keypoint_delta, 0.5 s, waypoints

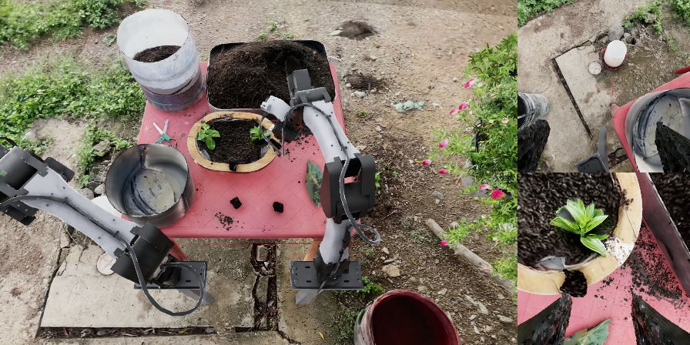R 68 793 577, -29 91 31, 50 -13 86, 54. L -502 650 293, -44 87 24, 48 0 88, 94. Camera 962, -1 88 47, 100 1 0

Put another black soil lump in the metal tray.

R499494485498500482496504494 L500500500500501499500501499
